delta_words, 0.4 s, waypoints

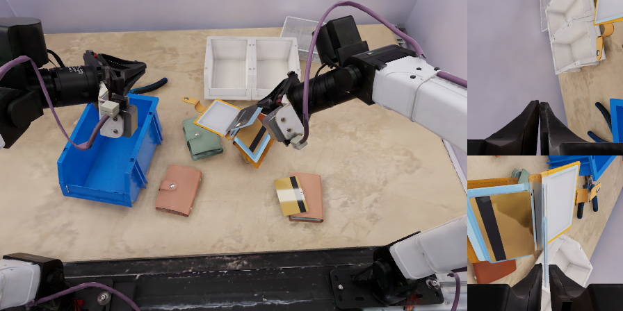R 58 522 434, -79 61 8, -51 -73 46, 6. L -163 430 442, 82 33 46, -16 91 -38, 0. Camera 702, 0 85 53, 100 0 0

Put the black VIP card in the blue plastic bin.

R left 13 up 22 away 35 tipaway 19 ccw 7 tipleft 27 close 6 L right 6 up 41 near 6 tipaway 23 cw 8 tipleft 4
